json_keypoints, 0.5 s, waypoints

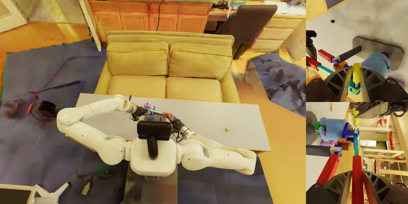R 348 -97 391, 72 68 -12, 4 13 99, 15. L 347 65 376, 9 -63 -77, 18 77 -61, 12. Camera -164 -8 1500, 49 3 -87, 6 -100 0
{"right": {"points": [261.4, -178.8, 404.6, 347.6, -99.4, 373.1, 348.8, -94.8, 408.0]}, "left": {"points": [335.4, 140.7, 468.5, 349.5, 77.0, 366.5, 343.7, 52.4, 386.1]}}

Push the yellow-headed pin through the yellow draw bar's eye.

{"right": {"points": [261.4, -178.7, 405.6, 347.2, -100.1, 367.9, 348.9, -93.8, 415.1]}, "left": {"points": [337.4, 140.7, 468.6, 350.4, 72.5, 370.2, 346.8, 57.1, 382.4]}}
